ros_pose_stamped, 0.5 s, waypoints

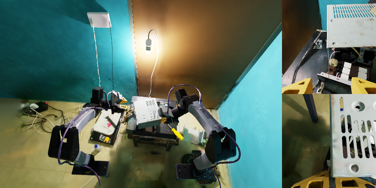R 244 -110 185, -18 69 -70, 97 24 -1, 1. L 337 113 204, 22 -93 -31, -97 -23 1, 35. Camera -112 8 999, 55 1 -83, 3 -100 1
right_pose: {position: {x: 0.2439, y: -0.1102, z: 0.1846}, orientation: {x: -0.568, y: -0.725, z: -0.236, w: 0.310}}
right_gripper: {position: 0.0013}
left_pose: {position: {x: 0.3367, y: 0.1135, z: 0.2038}, orientation: {x: 0.635, y: -0.499, z: 0.461, w: 0.367}}
left_gripper: {position: 0.0351}

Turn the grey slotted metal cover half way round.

right_pose: {position: {x: 0.2440, y: -0.1106, z: 0.1842}, orientation: {x: -0.569, y: -0.725, z: -0.236, w: 0.310}}
right_gripper: {position: 0.0000}
left_pose: {position: {x: 0.3504, y: 0.0726, z: 0.1799}, orientation: {x: 0.636, y: -0.493, z: 0.465, w: 0.370}}
left_gripper: {position: 0.0347}
